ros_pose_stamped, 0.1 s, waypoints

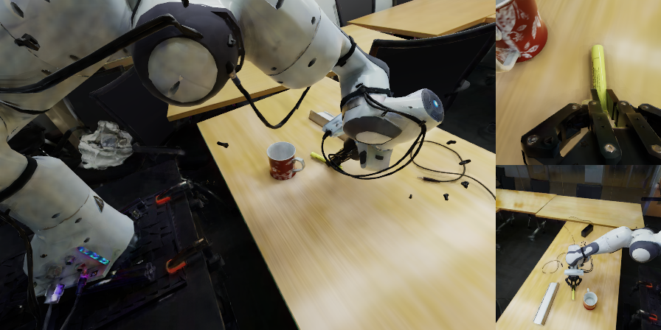R 670 22 20, -15 60 -79, 97 25 1, 15. Camera 272 -415 558, 20 72 -67, 90 -40 -17
pose: {position: {x: 0.6705, y: 0.0220, z: 0.0201}, orientation: {x: -0.577, y: -0.749, z: -0.201, w: 0.256}}
gripper: {position: 0.0152}

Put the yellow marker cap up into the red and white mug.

pose: {position: {x: 0.6694, y: 0.0225, z: 0.0430}, orientation: {x: -0.579, y: -0.748, z: -0.199, w: 0.257}}
gripper: {position: 0.0000}
